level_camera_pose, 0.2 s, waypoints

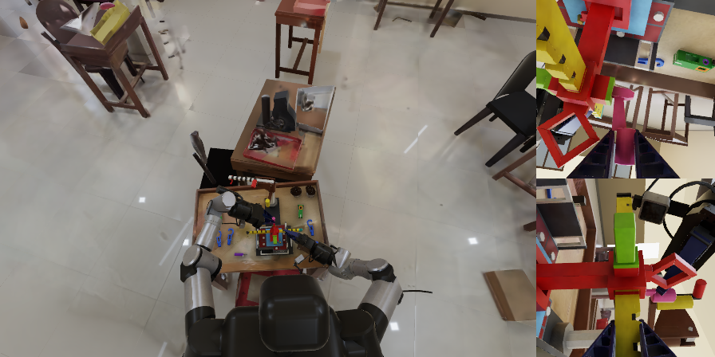R 61 1191 383, -89 0 46, 1 -100 1, 20. L 0 1154 427, 74 67 -6, -10 20 97, 18. Camera 1338, -2 87 50, 100 2 0
R515798346411500546501400501020 L500788357574567494490520597018

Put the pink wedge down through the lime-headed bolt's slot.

R515798346411500546501400501000 L500789357574567493490520597000
